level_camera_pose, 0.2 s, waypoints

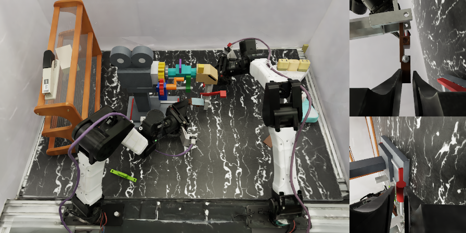R 102 843 680, -86 46 20, 47 88 -1, 13. L 13 833 559, 78 16 61, -19 98 -2, 13. Camera 921, -3 85 52, 100 4 0
R525711420414546520547588499013 L503708390578516561481598498013

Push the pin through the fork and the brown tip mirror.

R525711420414546520547588499000 L503708389575517564478598500000
